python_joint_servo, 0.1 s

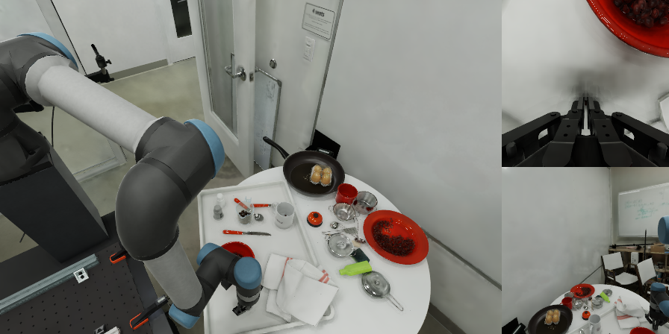R joints -246 14 71 -174 -90 -165, 346 -442 26, -1 1 -100, 99 17 -1, 4. Camera 175 -684 1019, 42 56 -71, 80 -60 0
arm.servo_j([-4.286, 0.236, 1.247, -3.044, -1.570, -2.885])
arm.gripper.move(0.004)

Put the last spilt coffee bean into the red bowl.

arm.servo_j([-4.286, 0.228, 1.258, -3.046, -1.570, -2.882])
arm.gripper.move(0.002)
